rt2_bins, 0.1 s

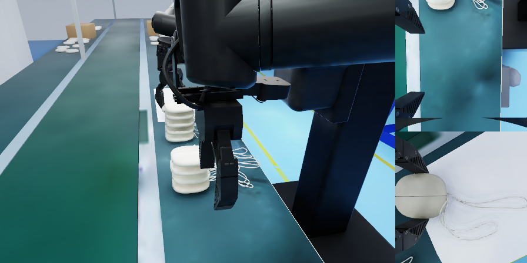R 341 -309 34, -2 0 -100, -88 48 2, 88. L 340 390 175, 1 3 -100, 1 100 3, 108. Camera 438 744 492, -17 -87 -47, -98 19 1

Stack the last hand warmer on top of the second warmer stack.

0 128 136 144 129 128 123 80 128 128 128 128 128 128 1
